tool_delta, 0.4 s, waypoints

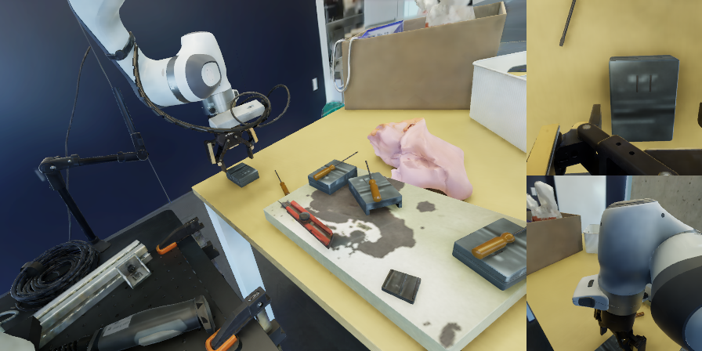R -149 327 663, 2 100 1, -83 2 -55, 87. Camera 377, -11 49 86, 97 22 0

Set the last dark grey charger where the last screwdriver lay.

R496497507497500497501
